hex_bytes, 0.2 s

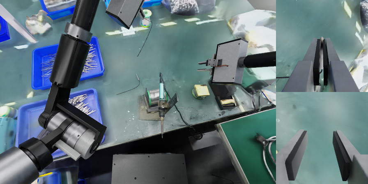R 285 494 330, -40 81 43, 14 -41 90, 24. L 16 342 456, 33 84 44, 48 -55 68, 2. Camera 638, 0 92 39, 100 0 0

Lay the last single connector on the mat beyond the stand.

CF7A888B95C59CB8DAB4D800800800800800800FFF
